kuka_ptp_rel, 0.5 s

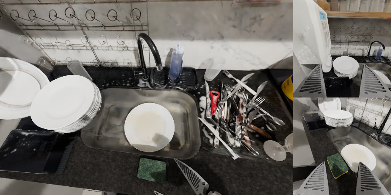R joints -148 -66 49 -139 47 -30 33, 379 -179 266, 45 63 -64, 84 -54 7, 97. L joints 141 8 -139 -168 -140 63 1, 271 335 554, 93 0 -36, 1 -100 1, 119. Camera 406 -132 717, 49 9 -87, 9 -99 -6

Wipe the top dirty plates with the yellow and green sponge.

R: PTP_REL {A1 12.48, A2 -18.68, A3 -11.46, A4 13.81, A5 0.92, A6 7.56, A7 11.84}
R: GRIP(97.7)
